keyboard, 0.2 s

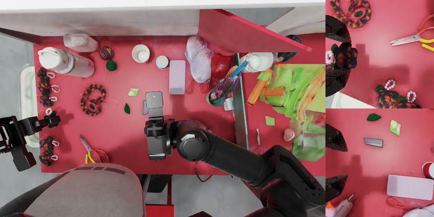R -39 733 -122, 0 100 4, 100 0 9, 49. L -487 758 -129, 6 100 -1, -94 5 -33, 52. Camera 848, -4 99 -10, 100 4 0

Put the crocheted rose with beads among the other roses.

R> a27 f7 w5 x5 L> a18 s5 x40
